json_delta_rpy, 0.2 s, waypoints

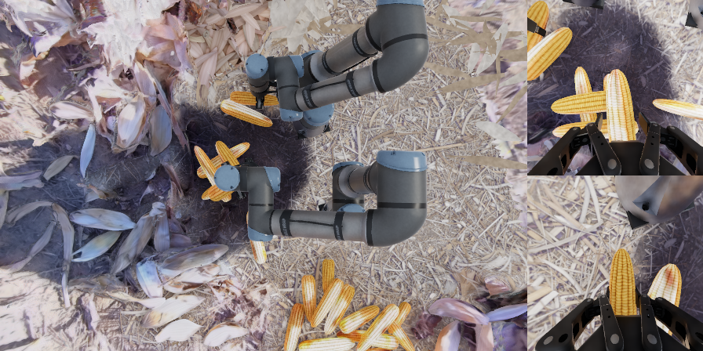R 175 -343 19, -2 13 -99, 34 93 11, 46. L 361 -39 144, -1 0 -100, -18 98 1, 74. Camera 282 29 1469, -2 -5 -100, -96 27 1

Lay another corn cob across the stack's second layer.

{"right": {"position": {"x": 0.7, "y": -0.5, "z": 11.6}, "rotation": {"roll": 0.0, "pitch": -0.1, "yaw": -0.1}, "grip": 0.07}, "left": {"position": {"x": -7.8, "y": 65.1, "z": 30.6}, "rotation": {"roll": -1.1, "pitch": -3.3, "yaw": 14.9}}}
